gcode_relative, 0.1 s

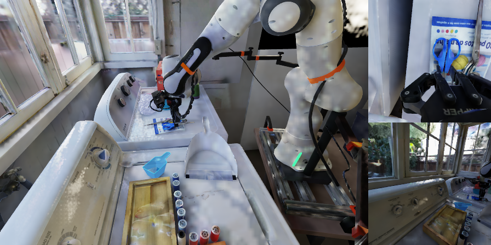R 549 -114 35, -2 -1 -100, 44 -90 0, 28. Camera 385 679 558, 12 -83 -54, -99 -15 0

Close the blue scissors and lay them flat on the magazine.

G91 G1 X-0.2 Y0.0 Z-2.0 A0.0 B0.0 C0.0 S0.1
